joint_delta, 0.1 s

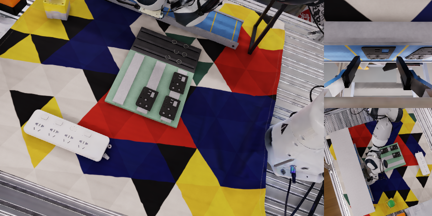R joints -7 42 -23 -110 -74 150 -2, 534 -393 49, 0 -75 -67, 100 0 0, 69. Camera 399 423 743, -1 -49 -87, -94 -30 18

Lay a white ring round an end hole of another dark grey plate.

R503495500496503496500502
